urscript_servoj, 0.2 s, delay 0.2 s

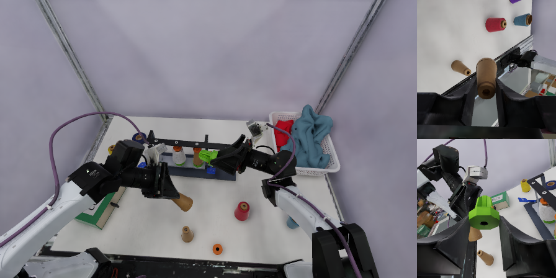R joints 15 82 45 61 -61 53, 289 -62 316, 20 96 20, 86 -7 -50, 47. L joints -32 68 68 -47 27 -36, 199 68 239, 26 -70 -66, -22 -71 66, 31. Camera -73 -54 849, 63 3 -77, 5 -100 0
servoj([0.2646, 1.4244, 0.7904, 1.0677, -1.0663, 0.9231]) # right
rq_move(125) # right
servoj([-0.5586, 1.1924, 1.1793, -0.8240, 0.4730, -0.6198]) # left
rq_move(168) # left

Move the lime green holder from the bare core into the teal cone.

servoj([0.2633, 1.4035, 0.7880, 1.0475, -1.0695, 0.9240]) # right
rq_move(249) # right
servoj([-0.9602, 1.3230, 1.3203, -1.0423, -0.0948, -0.7596]) # left
rq_move(255) # left
